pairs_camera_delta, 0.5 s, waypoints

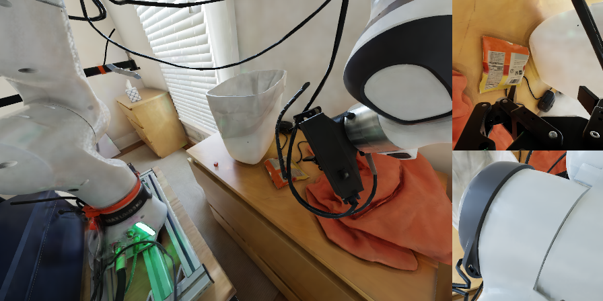R 203 -17 420, -21 13 97, -44 -90 3, 89. Camera 430, -16 -77 -61

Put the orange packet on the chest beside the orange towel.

position x=+3 y=-1 z=+0 rotation rx=-0.1 ry=-0.2 rz=-0.8
